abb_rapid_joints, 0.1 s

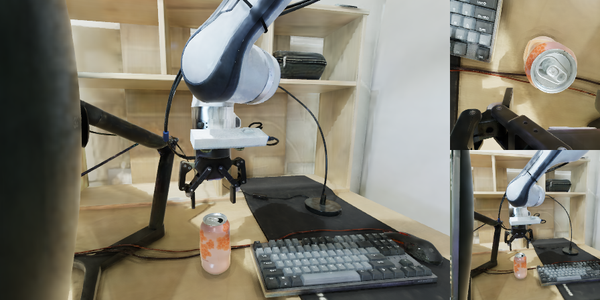R joints 11 30 22 -105 -14 132 31, 549 338 142, -1 0 -100, -14 99 0, 88. Camera 125 382 340, 97 -16 -16, -16 -99 0
MoveAbsJ [11.3,29.5,22.2,-105.1,-14.4,132.5,31.0], vmax, fine, tool0;
g_MoveTo 88.2;

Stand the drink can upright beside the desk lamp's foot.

MoveAbsJ [11.3,27.8,22.4,-109.5,-14.4,135.1,31.8], vmax, fine, tool0;
